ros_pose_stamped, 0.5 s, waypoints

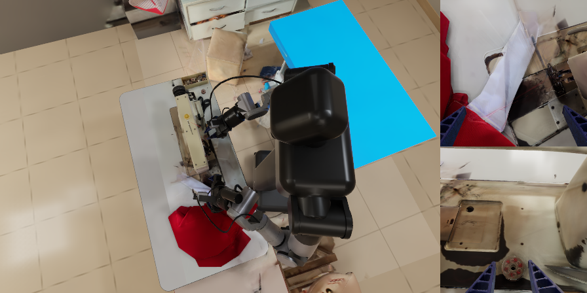R 354 -167 33, 74 35 -57, 43 -90 0, 36. L 321 128 95, 54 -23 -81, -3 -97 26, 103. Camera 260 203 1123, 2 -27 -96, -100 -5 0
right_pose: {position: {x: 0.3541, y: -0.1667, z: 0.0327}, orientation: {x: -0.865, y: -0.194, z: -0.452, w: 0.100}}
right_gripper: {position: 0.0362}
left_pose: {position: {x: 0.3212, y: 0.1283, z: 0.0953}, orientation: {x: 0.951, y: 0.022, z: 0.281, w: 0.129}}
left_gripper: {position: 0.1034}

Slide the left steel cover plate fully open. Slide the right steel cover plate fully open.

right_pose: {position: {x: 0.3539, y: -0.1661, z: 0.0328}, orientation: {x: -0.865, y: -0.193, z: -0.452, w: 0.100}}
right_gripper: {position: 0.0375}
left_pose: {position: {x: 0.2985, y: 0.1031, z: 0.0913}, orientation: {x: 0.952, y: 0.040, z: 0.270, w: 0.139}}
